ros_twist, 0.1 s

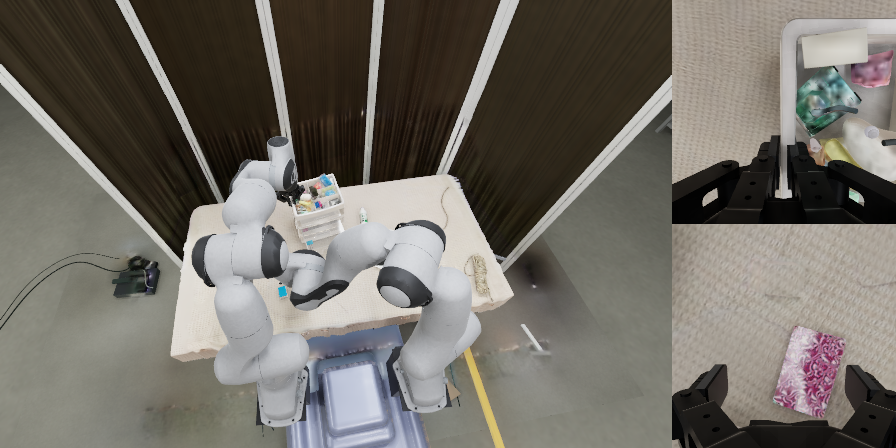R 307 148 89, 15 -18 -97, -87 -49 -4, 80. L 624 182 227, 0 1 -100, 25 -97 -1, 5. Camera -195 40 1248, 56 -3 -83, -8 -100 -2

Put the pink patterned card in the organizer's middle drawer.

right_twist: {linear: {x: -0.028, y: 0.012, z: -0.004}, angular: {x: 0.05, y: 0.02, z: -0.37}}
right_gripper: {position: 0.080}
left_twist: {linear: {x: 0.003, y: 0.000, z: 0.002}, angular: {x: 0.00, y: 0.00, z: 0.00}}
left_gripper: {position: 0.000}
